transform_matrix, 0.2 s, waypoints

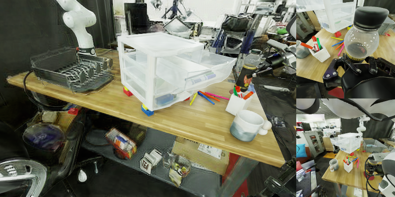R 587 -289 130, 50 67 -55, 80 -60 -1, 68. Camera 189 539 450, 73 -40 -56, -47 -88 2
matrix: 0.341 0.796 0.499 0.587 0.434 -0.605 0.667 -0.289 0.834 -0.011 -0.552 0.130; gripper: 0.068

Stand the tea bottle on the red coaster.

matrix: 0.349 0.794 0.498 0.588 0.436 -0.608 0.664 -0.290 0.830 -0.014 -0.558 0.130; gripper: 0.028
